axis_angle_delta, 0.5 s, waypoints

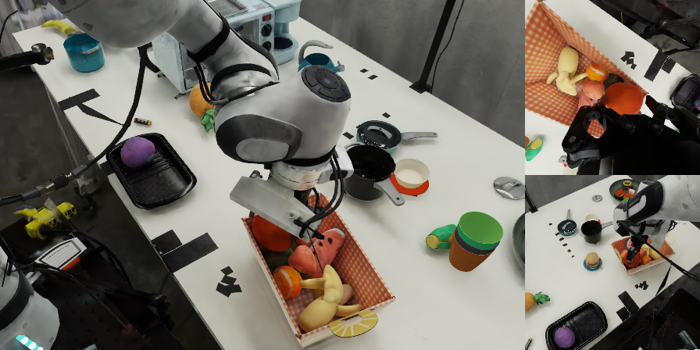R 429 -196 117, -6 19 -98, -27 94 20, 87. Camera 56 -538 770, 50 49 -71, 70 -71 0

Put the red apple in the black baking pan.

position: 0.4 0.4 -2.2; rotation: 0.67 -0.72 0.17 0.8
